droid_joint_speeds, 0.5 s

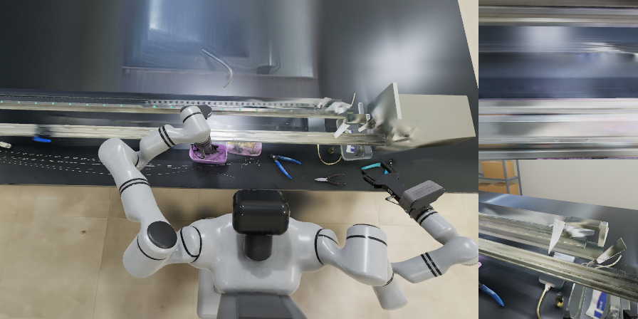R joints -23 100 -27 -100 -87 -102 117, 237 -416 155, 76 31 -58, 39 -92 2, 66. L joints -54 -85 120 93 111 96 -244, 315 166 41, 1 0 -100, 0 -100 0, 2. Camera 43 55 1019, 25 -1 -97, 2 -100 2

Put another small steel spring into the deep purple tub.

[0.00, 0.00, 0.00, 0.00, 0.00, 0.00, 0.00, 0.00, 0.04, -0.04, 0.04, -0.04, 0.06, -0.06, 0.03, 1.00]
